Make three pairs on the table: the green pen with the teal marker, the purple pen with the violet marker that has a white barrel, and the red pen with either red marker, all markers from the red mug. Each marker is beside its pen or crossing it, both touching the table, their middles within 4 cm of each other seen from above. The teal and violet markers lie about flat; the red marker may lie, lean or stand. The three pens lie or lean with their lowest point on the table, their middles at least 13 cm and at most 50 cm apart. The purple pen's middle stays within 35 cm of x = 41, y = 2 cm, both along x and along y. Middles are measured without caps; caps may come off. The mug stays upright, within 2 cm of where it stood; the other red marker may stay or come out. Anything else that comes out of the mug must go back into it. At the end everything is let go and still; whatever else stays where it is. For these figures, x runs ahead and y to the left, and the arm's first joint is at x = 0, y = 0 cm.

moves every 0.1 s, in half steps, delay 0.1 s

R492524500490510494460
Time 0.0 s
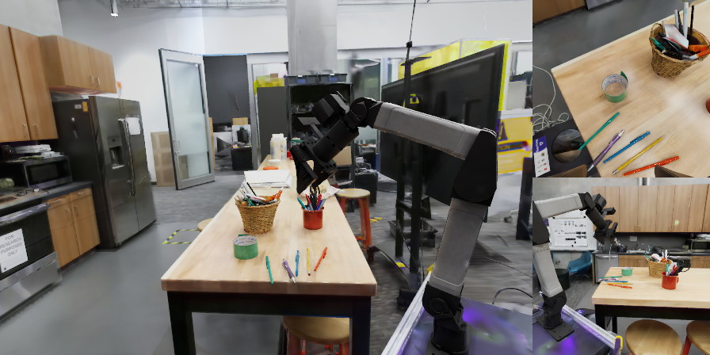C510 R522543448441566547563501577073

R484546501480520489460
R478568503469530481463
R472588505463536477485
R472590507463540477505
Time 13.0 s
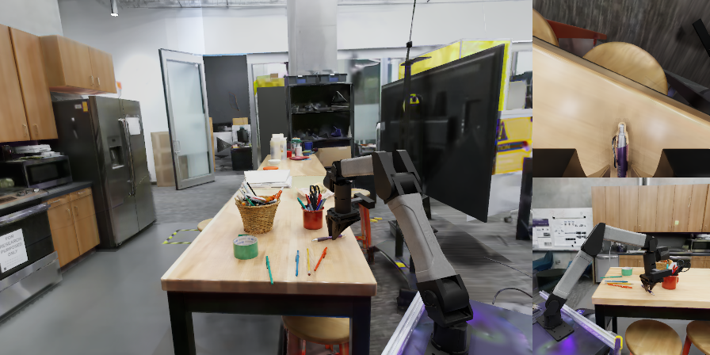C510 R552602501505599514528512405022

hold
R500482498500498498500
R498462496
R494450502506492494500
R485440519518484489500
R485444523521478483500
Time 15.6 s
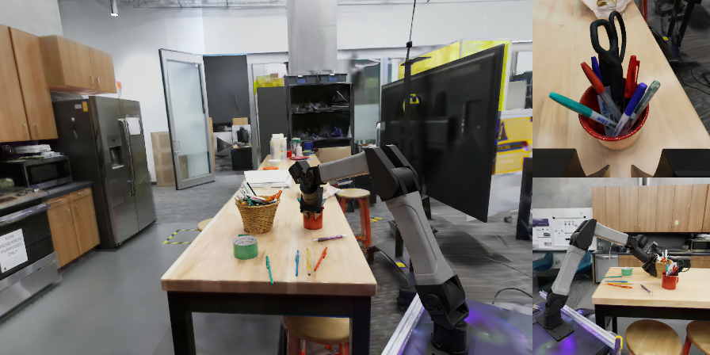C510 R536586516520553582597503475022

R492440496522462457500
R492440496522464457500
R492440498522464457500
R488442496522462457500
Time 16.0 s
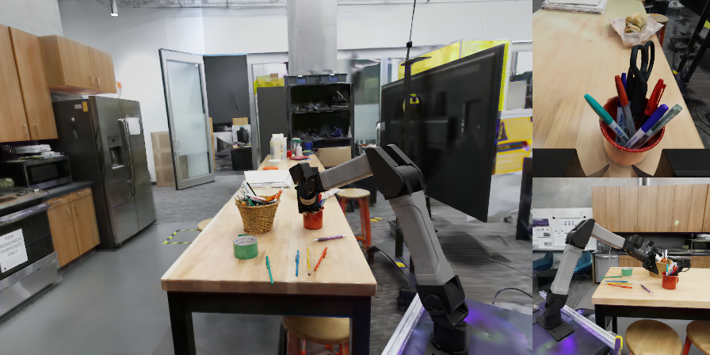C510 R534583519512539591599488492022

R484442497522462457500
R482444497523460459500
R478444497525460459500
R478444501525460461500
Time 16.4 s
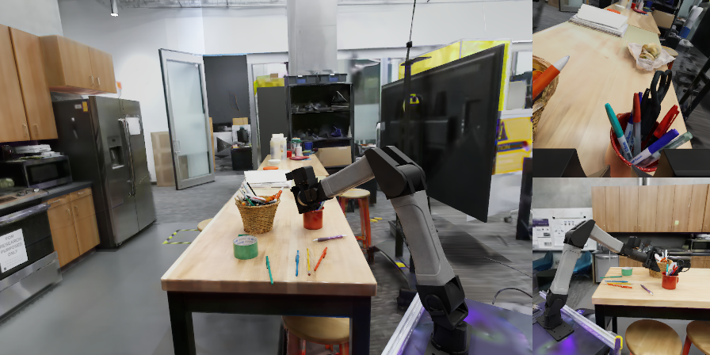C510 R532580521501527596596472506022

R476446505523460461500
R482450499517470471500
R488458502513478478500
R494466506509486486500
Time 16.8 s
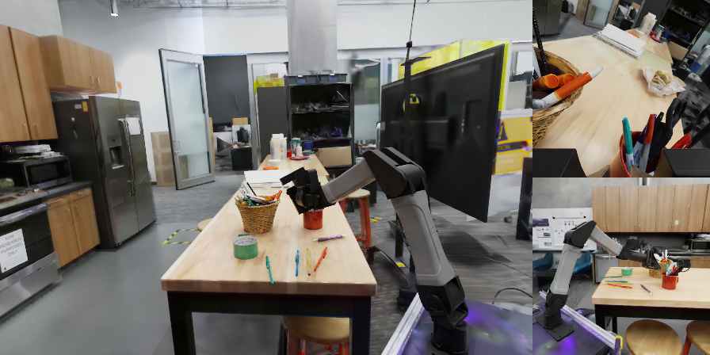C510 R528578523489520597589458519022

R494466510510488490500
R497472514510490490500
R499476518510492492500
R497484518508492490500
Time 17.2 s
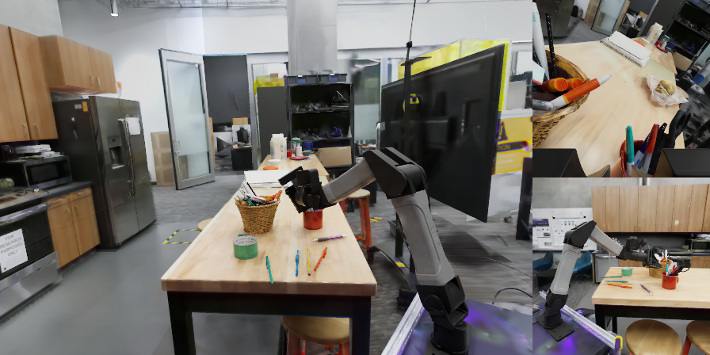C510 R528576524484517597586454522022

R497490516506494492500
R496490512504494494500
R496482510506496496500
R498478508506498498500
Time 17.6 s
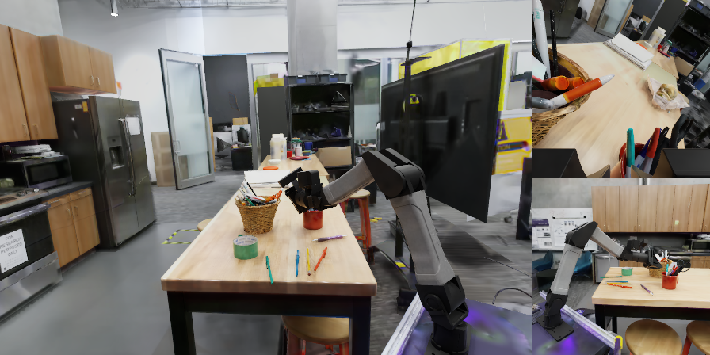C510 R527577525483517597585452524022

R498480506
R498482506
R498482506
R498482506
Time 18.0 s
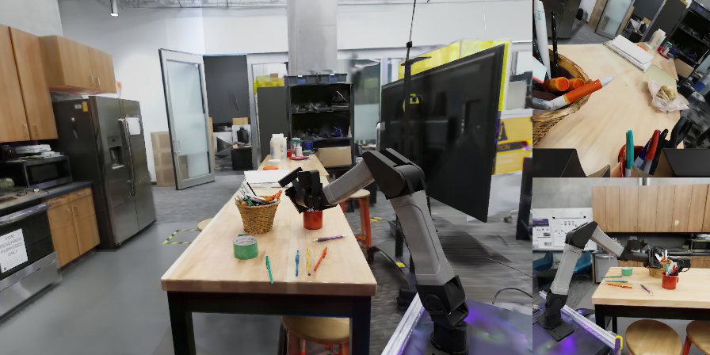C510 R527576525482516597584451524022

R498484506
R498488504
R500494502
hold
